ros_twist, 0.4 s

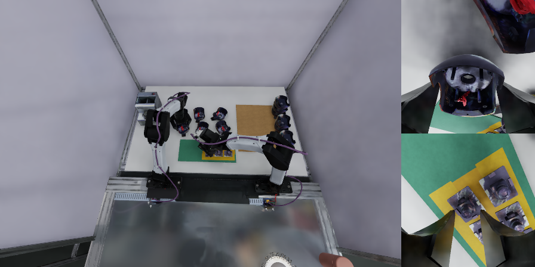R 190 54 47, 24 39 -89, 85 -53 0, 35. L 370 238 28, 12 12 -99, 51 -86 -4, 76. Camera -182 57 966, 47 5 -88, 4 -100 -3

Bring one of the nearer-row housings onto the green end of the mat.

right_twist: {linear: {x: 0.014, y: -0.057, z: 0.064}, angular: {x: 0.24, y: -0.13, z: -0.62}}
right_gripper: {position: 0.036}
left_twist: {linear: {x: -0.013, y: 0.003, z: 0.075}, angular: {x: 0.00, y: 0.05, z: 0.01}}
left_gripper: {position: 0.064}
